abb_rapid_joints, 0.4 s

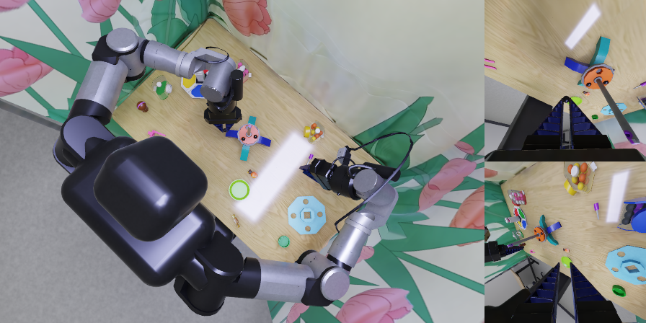R joints -48 -61 28 -74 -103 92 -77, 377 -236 190, -7 57 -82, 0 -82 -57, 22. L joints -68 48 -60 -101 89 83 -20, 302 62 151, -18 -18 -97, 71 -71 0, 13. Camera 157 -153 1235, 9 8 -99, 68 -73 0
T_ROB_R: MoveAbsJ [-47.8,-60.9,27.8,-74.1,-103.2,92.0,-77.0], vmax, fine, tool0;
T_ROB_R: g_MoveTo 22.2;
T_ROB_L: MoveAbsJ [-68.1,47.8,-60.4,-100.5,89.1,83.5,-20.3], vmax, fine, tool0;
T_ROB_L: g_MoveTo 13.0;

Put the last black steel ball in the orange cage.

T_ROB_R: g_MoveTo 21.8;
T_ROB_L: MoveAbsJ [-71.1,39.0,-58.5,-81.3,88.0,86.1,-10.2], vmax, fine, tool0;
T_ROB_L: g_MoveTo 6.8;
